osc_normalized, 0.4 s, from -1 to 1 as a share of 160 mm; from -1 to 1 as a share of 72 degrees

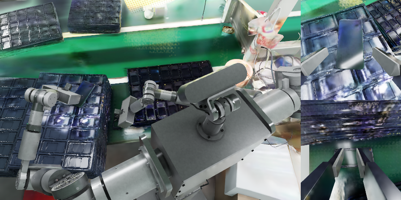R 442 167 56, 32 50 -80, 84 -54 0, 22. L 582 318 221, 37 -44 -82, -76 -65 1, 80. Camera -147 253 1211, 46 -23 -86, -45 -89 0

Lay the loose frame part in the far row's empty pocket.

[-0.014, 0.006, -0.056, -0.003, 0.005, 0.039, 0.45, 0.000, 0.000, 0.000, 0.000, 0.000, 0.000, -1.00]
